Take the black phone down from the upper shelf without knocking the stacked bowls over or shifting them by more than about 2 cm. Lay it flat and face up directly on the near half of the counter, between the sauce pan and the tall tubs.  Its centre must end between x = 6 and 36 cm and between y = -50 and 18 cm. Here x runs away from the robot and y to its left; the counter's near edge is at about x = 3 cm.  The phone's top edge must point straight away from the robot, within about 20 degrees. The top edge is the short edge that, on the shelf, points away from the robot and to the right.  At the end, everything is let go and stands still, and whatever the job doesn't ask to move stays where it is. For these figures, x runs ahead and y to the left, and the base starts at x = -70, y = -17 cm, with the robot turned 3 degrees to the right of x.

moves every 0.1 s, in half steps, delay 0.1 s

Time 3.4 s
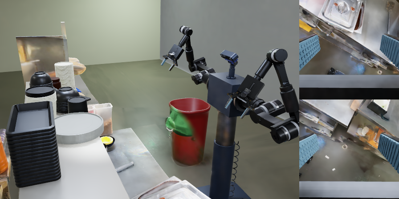C520 R533634818444581483432468566084 L605636580446582482429466561086 E500538

B516511500
B516511500
B516511500
B516511500
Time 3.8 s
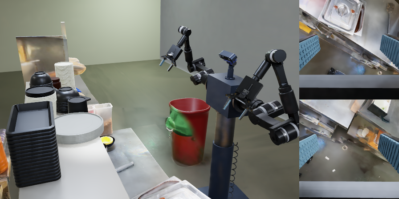C520 R530634814444581483432468566084 L602636576446582482429466561086 E500538

B516511500
B515511500
B515511500
B515511500
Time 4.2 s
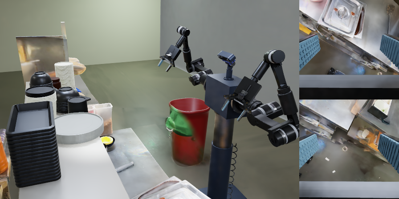C520 R527634811444581483432468566084 L599636572446582482429466561086 E500538

B516510500
B516510500
B516510500
B516511500
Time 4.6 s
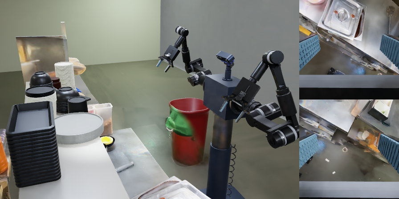C520 R524634807444581483432468566084 L596636569446582482429466561086 E500538

B516511500
B516511500
B516511500
B516511500
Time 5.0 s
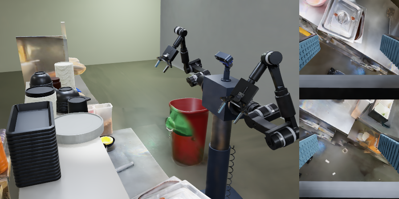C520 R520634803444581483432468566084 L593636565446582482429466561086 E500538

B516511500
B516511500
B516511500
B516511500
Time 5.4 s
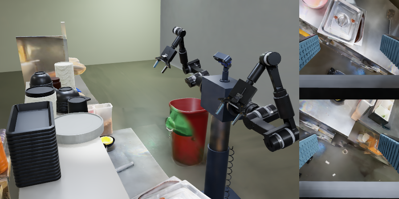C520 R517634799444581483432468566084 L589636561446582482429466561086 E500538

B516511500
B515511500
B515511500
B515510500
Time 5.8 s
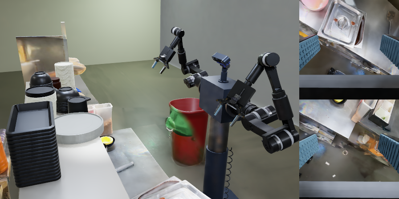C520 R514634795444581483432468566084 L586636557446582482429466561086 E500538

B516510500
B516510500
B516511500
B516511500
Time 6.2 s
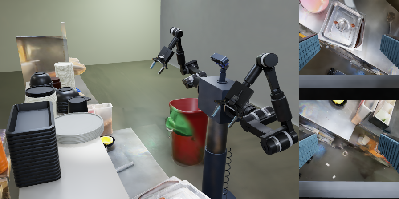C520 R511634792444581483432468566084 L583636553446582482429466561086 E500538

B516511500
B516511500
B516511500
B516511500
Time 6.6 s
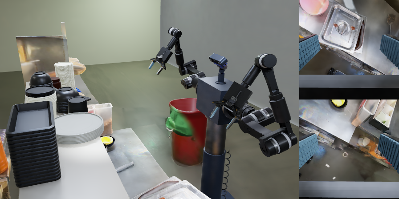C520 R508634788444581483432468566084 L580636550446582482429466561086 E500538

B516511500
B516511500
B511508500
B507505500
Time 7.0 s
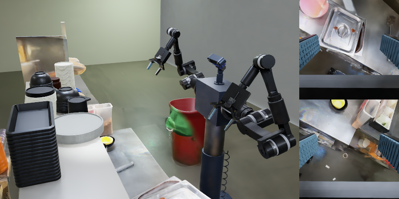C520 R504634784444581483432468566084 L577636546446582482429466561086 E500538

hold
hold
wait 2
R498498493
R494496486501498502500
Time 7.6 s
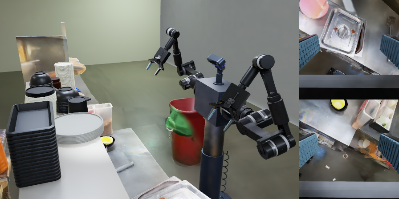C520 R504634783444581483433468567084 L576636545446582482429466561086 E500538

R487494467504496507500
R481492452505494510500
R474488434509490511500
R468484419510490514500
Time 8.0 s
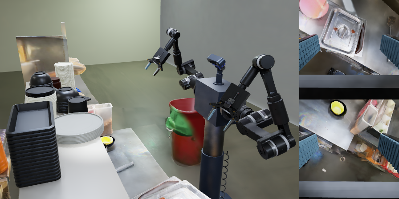C520 R500632773439578483432461562084 L576636545446582482429466561086 E500538

R462482405511488518500
R457480393513486521500
R457482389514486521500
R455482386514486521500
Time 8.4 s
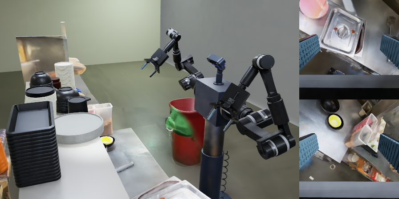C520 R489627748429568483434444550084 L576636545446582482429466561086 E500538

R455482386513486519500
R455482386513486519500
R455482388514486521500
R453484385514486521500
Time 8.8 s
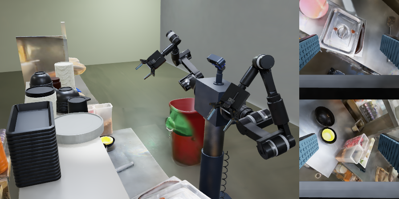C520 R481623727422560482439431538084 L576636545446582482429466561086 E500538

R453484385514486521500
R453486387513486521500
R453486387513484521500
R453488387515486519500
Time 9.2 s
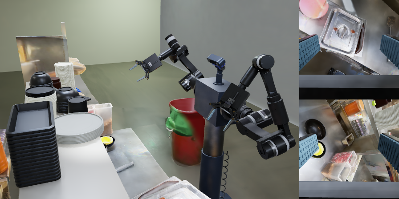C520 R468619700415547478448418523084 L576636545446582482429466561086 E500538

R453488387515486519500
R453490385513486521500
R451490387513486521500
R449494386514484521500
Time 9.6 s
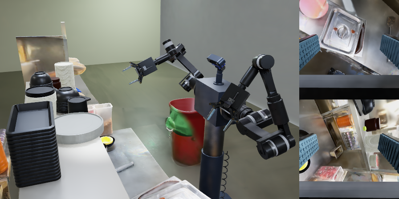C520 R459616678411537474459410511084 L576636545446582482429466561086 E500538

R448496388513486521500
R448498390513486519500
R451500401512488516500
R453504413510490516500
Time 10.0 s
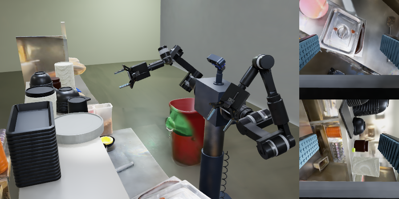C520 R447614656409527468472404499084 L576636545446582482429466561086 E500538

R463506430509490513500
R468508446505492510500
R479506464502496507500
R489506480503498503500
